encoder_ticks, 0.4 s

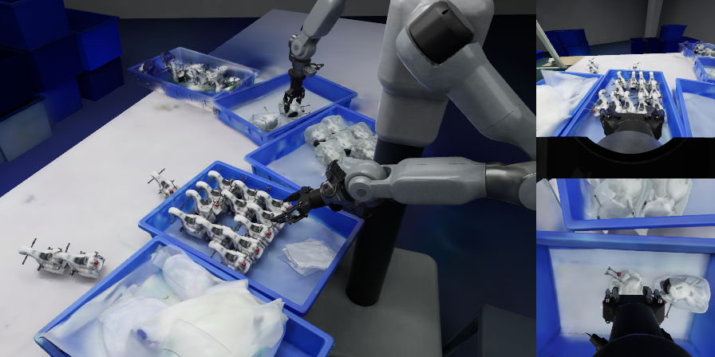R joints 29 35 -130 69 -26 20 -11, 424 -536 37, 12 -7 -99, 49 87 0, 63. L joints 112 -74 -32 -124 -8 20 0, 286 223 150, 78 -11 -61, -15 -99 -1, 89. Camera 90 1039 923, 21 -76 -62, -96 -28 1
2380,2450,567,2831,1754,2275,1923,63,3325,1210,1685,643,1954,2275,2049,89

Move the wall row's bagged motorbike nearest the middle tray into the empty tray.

2375,2453,570,2825,1757,2274,1926,22,3325,1210,1685,643,1954,2275,2049,89
